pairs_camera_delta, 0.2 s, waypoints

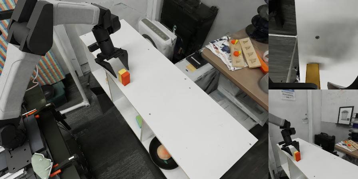R -55 -77 702, 29 77 56, 75 -55 36, 64. Camera 897, 0 -56 -83

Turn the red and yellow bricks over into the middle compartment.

position x=+3 y=+10 z=+7 rotation rx=-1.0 ry=-0.3 rz=+0.6 grip=+1
